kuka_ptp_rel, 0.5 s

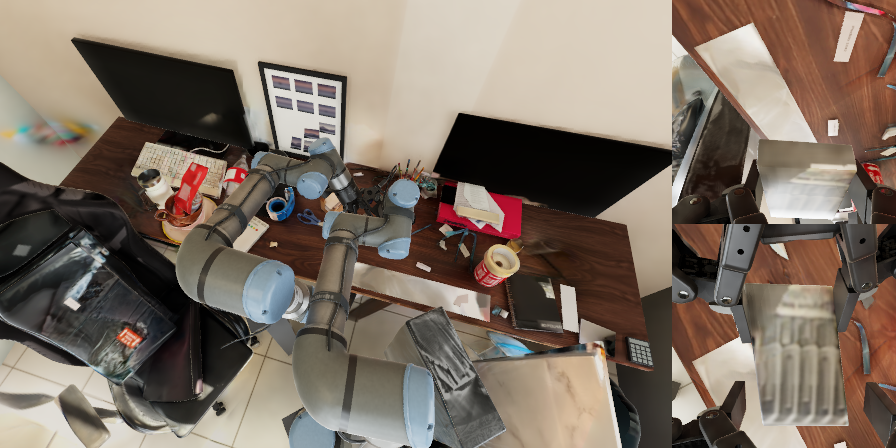R joints -37 -103 -95 -61 98 -57, 445 213 229, 0 23 -97, 94 34 8, 80. L joints -44 -76 -122 -85 57 -67, 420 259 228, 26 -52 -81, 89 45 1, 57. Camera 77 -209 1194, 22 45 -86, 90 -45 0

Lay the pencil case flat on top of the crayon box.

R: PTP_REL {A1 -0.96, A2 1.57, A3 1.69, A4 -3.40, A5 0.18, A6 -0.95}
R: GRIP(80.4)
L: GRIP(16.7)
